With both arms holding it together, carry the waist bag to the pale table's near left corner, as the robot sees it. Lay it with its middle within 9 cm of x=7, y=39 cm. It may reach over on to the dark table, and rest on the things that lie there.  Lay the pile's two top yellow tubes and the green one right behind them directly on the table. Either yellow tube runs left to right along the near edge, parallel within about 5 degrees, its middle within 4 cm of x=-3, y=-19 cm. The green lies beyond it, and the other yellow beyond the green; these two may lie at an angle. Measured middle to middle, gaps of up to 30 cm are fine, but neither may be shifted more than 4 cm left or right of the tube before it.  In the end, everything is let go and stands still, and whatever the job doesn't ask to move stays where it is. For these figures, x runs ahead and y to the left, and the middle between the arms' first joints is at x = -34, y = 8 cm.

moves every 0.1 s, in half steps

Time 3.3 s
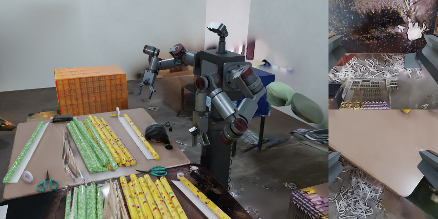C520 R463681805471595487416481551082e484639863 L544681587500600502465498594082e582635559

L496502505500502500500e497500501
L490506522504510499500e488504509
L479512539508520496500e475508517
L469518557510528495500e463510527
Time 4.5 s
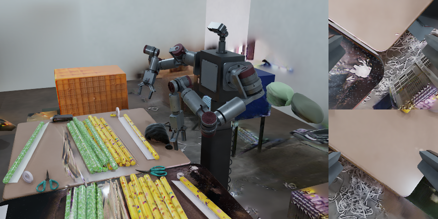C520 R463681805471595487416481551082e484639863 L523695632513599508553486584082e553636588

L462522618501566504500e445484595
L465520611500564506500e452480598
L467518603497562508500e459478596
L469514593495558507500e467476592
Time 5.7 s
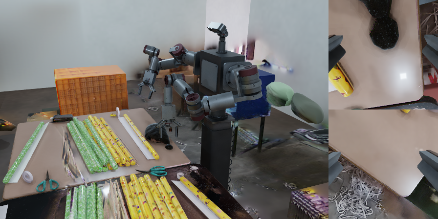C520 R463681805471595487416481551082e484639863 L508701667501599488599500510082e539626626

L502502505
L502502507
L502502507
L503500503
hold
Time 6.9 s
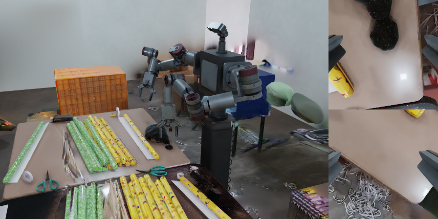C520 R465685797477596484417489555082e482643855 L508701668501599489599500510082e539626626

R543546399494506476500e484548403
R553548383495506473500e486548385
R564548374499504474500e495546373
R577546375504502478500e503538361
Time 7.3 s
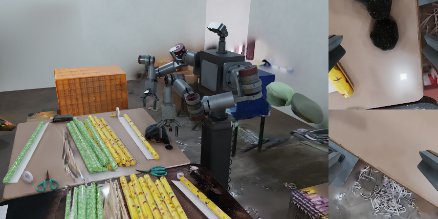C520 R476695774494598484420505560082e481652833 L508701668501599489599500510082e539626626

R583538381509500482500e510528359
R585532393513498488500e520518363
R581524406513496494500e527510372
R573518422513494498500e531504390
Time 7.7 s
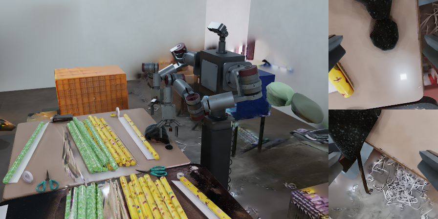C520 R493702754502600493421506561082e484656807 L508701668501599489599500510082e539626626

R560512439512494502500e529498408
R545508457509496503500e524496432
R528504476505498504500e516496461
R512500490e507498486
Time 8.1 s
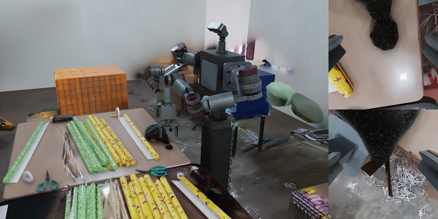C520 R501703747500600499419501559082e489655795 L508701668501599489599500510082e539626626

R503500497
hold
hold
hold
R499506502500500500480 L499510497499502502480
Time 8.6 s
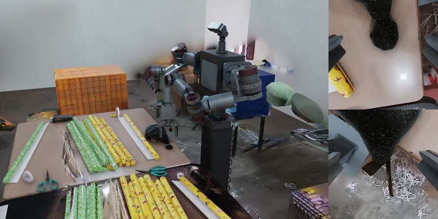C520 R501703747500600499419500559080e489655794 L508701668501599489600500510079e539626626

R501514503501500498480 L501518496499502502480
R503516503501500498486 L502522494500500500486
R503516503 L501520496
R503514503 L499516496
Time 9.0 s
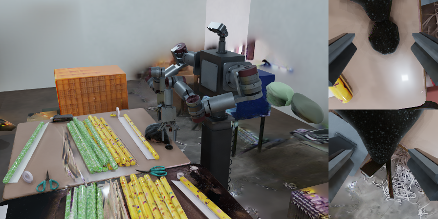C520 R501706748500600499419501559063e489656796 L508705668500599489600501509062e540628625

R503512503e489496513 L499514496e498494489
R502510501e485494512 L501514496e496492488
R497506501 L499510496
R497506501 L499508497
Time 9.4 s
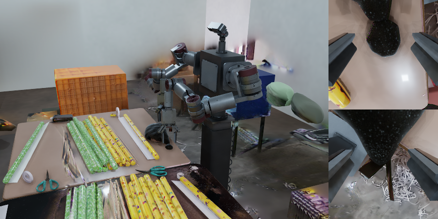C520 R501708748500600500419500559063e488656798 L508707667501599489600500509062e540628624

R500508500 L500508500
R502508501 L500508500
R502508501 L501508498
R500506500 L501508498
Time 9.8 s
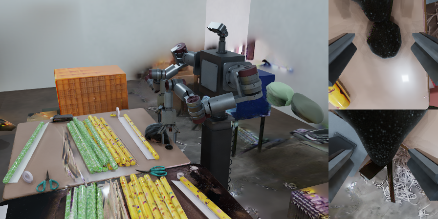C520 R502710748500600499419500559063e488657798 L508709667501599489600501509062e540628623

R500506500e491494507 L500508500
R500506500e489494507 L500508500e496490494
R498504499 L500506500e496488492
L497504497
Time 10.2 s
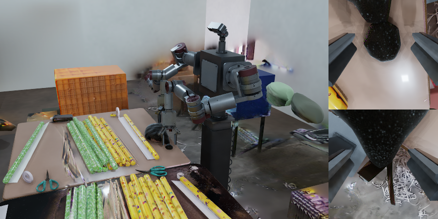C520 R502711748500600500419500559063e487656799 L509711667501599489600500509062e540628623

R500504500 L499504497
R500504500 L500504500
R500504500 L500506500
R500504500 L500506500
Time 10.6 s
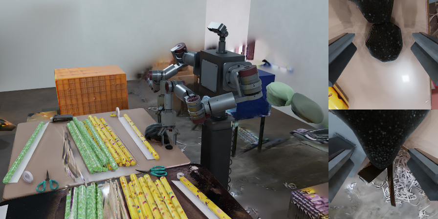C520 R501711748500600499419500559063e487656799 L508711667501599489600500509062e540628623

R500504500 L500504500
R499504502 L500504500
R500504500 L500506500
R500504500 L501506498e498492495
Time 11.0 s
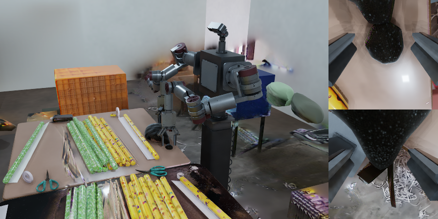C520 R502712748500600499419500559063e487657800 L509712667501599489600500509062e540628623

L501504498e496490494
hold
hold
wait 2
R498502499
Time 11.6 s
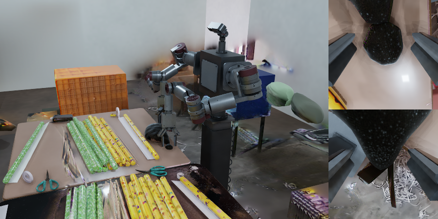C520 R502712748500600499419501559063e487657800 L509713667501599489600500509062e540627622

R499504497500502500500
R499504497
R499504497
R496504499497500501500
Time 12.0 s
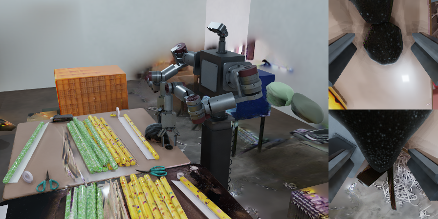C520 R501713748500600499420501560063e487657800 L509713667501599489600500509062e540627622

R498502499
R500504500
R500504500
R500504500
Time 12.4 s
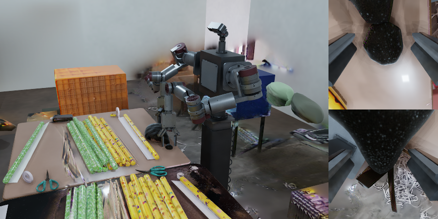C520 R501714747500600498420501560063e487657801 L509713667501599489600500509062e540627622

R498506499
R500506500
R500504500
R500504500
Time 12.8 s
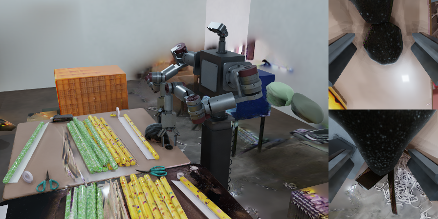C520 R501715747500600498420501560063e488658801 L509713667501599489600500509062e540627622

R500506500
R500506500
R500504500
R500500500
hold
R500498500
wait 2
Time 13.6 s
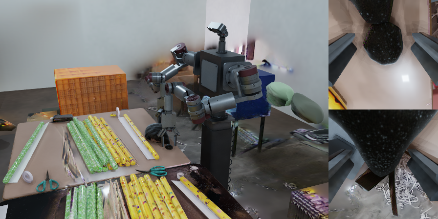C520 R501715747500600498420501560063e488658802 L509713667501599489600500509062e540627622

L499502497500502500460
L498502495500502500460
L497502497500502500460
L498500499500500500473
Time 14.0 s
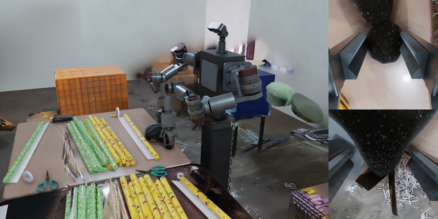C520 R501715747500600498420501560063e488658802 L508713666501599489600500508035e540627622

L501498504500500500474
L501496509500500500478
L502496513500500500478
L502498518500500500478
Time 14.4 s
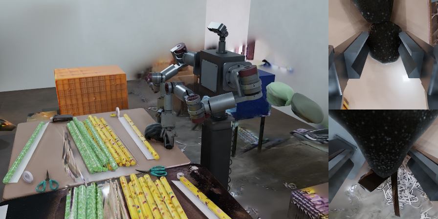C520 R501715747500600498420501560063e488658802 L508712668501599489600500509033e539627623

R497496503500500500460 L502500518
R494494504500500500460 L502500518
R494492506500500500468 L502500511e496486505
R496494505500500500470 L500500506e496486499
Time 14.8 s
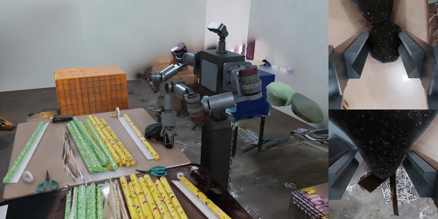C520 R500715749499600499420500560053e487657802 L508712670501599488600500509032e539625625

R497486501500500500471 L499494504
R500480500502500501471 L499488502
R500476494497500503490 L501482498
R501476490491498507490 L502478494
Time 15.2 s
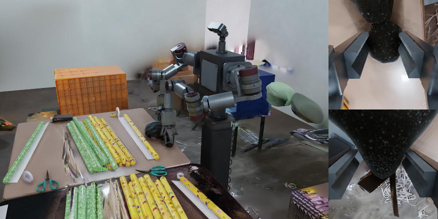C520 R500711749498600498420499560052e487656801 L509710670501599488600500509032e539624625

R502472484483498511490 L509472486500498500490
R502470475480496514490 L514468478
R505466463477494517490 L520464467500496500490
R506462453474492518490 L525460460500494500490
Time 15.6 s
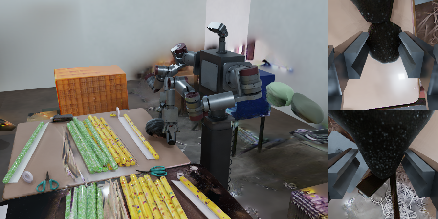C520 R501704744488598484418499557050e487656800 L513703664501599488599500513032e538622618

R507458445472492518490 L530456453502492501490e499482442
R508458441473492516490 L531456449502492501490e503482439
R510456438476490515490 L530456445500494500490
R510456438478490515490 L532456446500492500490
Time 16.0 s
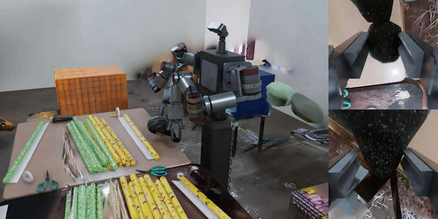C520 R503696732478591465414499552048e488655797 L519694654502599488598500519032e539619607

R509458439481490512490 L530458451500492500490
R510462444485492507490 L529462455500494500490
R505478468490496503490 L513480475
R504492489e510506495 L503494492
